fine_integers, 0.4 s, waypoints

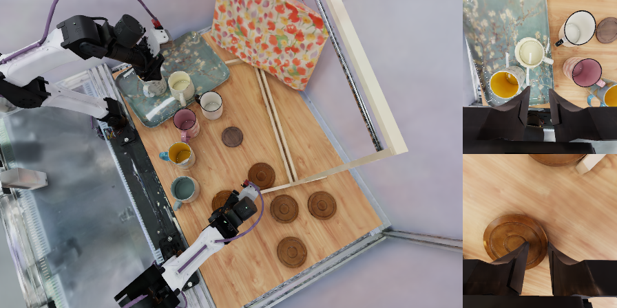R 270 -231 24, 37 24 -90, 50 -86 -3, 34. L 243 286 243, 58 1 -81, 1 -100 -1, 35. Camera 253 -221 931, 11 20 -97, 89 -46 0
26979,-23069,2438,-28288,-7493,-6415,3443,24263,28616,24308,-29833,-116,-9527,3513

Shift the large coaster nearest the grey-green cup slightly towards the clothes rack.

31891,-23980,5088,-28405,-7694,-6610,0,24257,28617,24319,-29831,-116,-9535,3438
